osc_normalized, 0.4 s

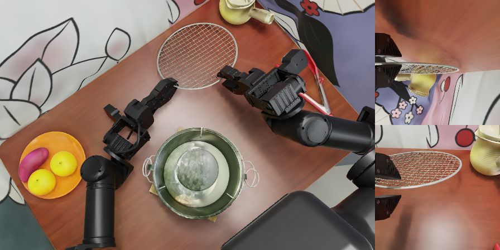R 392 -241 102, 63 6 -78, -78 -7 -63, 27. L 486 -116 53, 20 -95 -22, 37 -13 92, 13. Camera 216 31 920, 16 -12 -98, -61 -79 0

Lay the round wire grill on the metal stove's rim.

[-0.164, -0.157, 0.077, -0.001, -0.005, 0.000, 0.45, -0.005, -0.002, 0.054, 0.000, -0.036, -0.014, 1.00]
